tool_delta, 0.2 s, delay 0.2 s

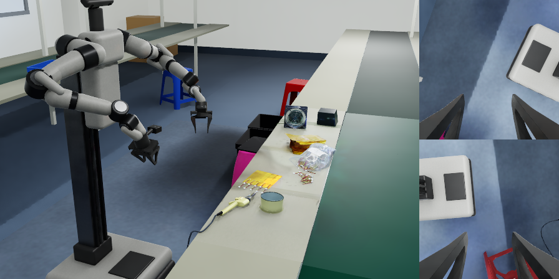R -235 694 1658, 19 91 36, 88 1 -47, 49. L -37 703 2044, 2 91 -42, -100 1 -3, 53. Base. Camera 818, 0 34 94, 100 0 0

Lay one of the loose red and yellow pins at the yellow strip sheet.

R500500500500500500501 L500500500500500500501 B519504495
